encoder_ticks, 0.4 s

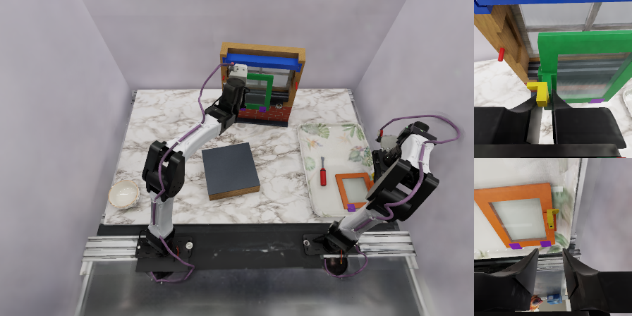R joints -40 96 75 -63 -1 -39, 215 -508 104, 9 -6 -99, -2 -100 6, 37. L joints -34 115 98 -2 -22 -9, 528 28 233, 94 -17 -30, -17 -99 1, 12. Camera -167 47 949, 50 -1 -87, -2 -100 0
1594,3136,2900,1332,2039,1603,37,1666,3355,3165,2027,1792,1950,12

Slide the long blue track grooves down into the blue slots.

1586,3182,2896,1322,2051,1576,36,1666,3355,3165,2027,1792,1950,0
